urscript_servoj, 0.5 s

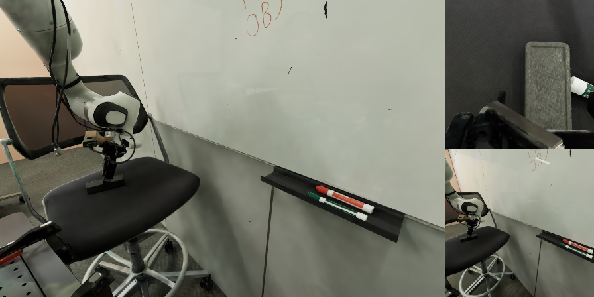R joints 37 51 -1 -100 30 134 35, 428 390 -95, -38 17 -91, 41 91 0, 89. Camera 169 -375 306, 75 55 -38, 59 -81 -1
servoj([0.6372, 0.8814, -0.0204, -1.7494, 0.5244, 2.3315, 0.6156])
rq_move(0)

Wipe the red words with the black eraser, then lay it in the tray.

servoj([0.6331, 0.8814, -0.0176, -1.7494, 0.5244, 2.3317, 0.6156])
rq_move(155)
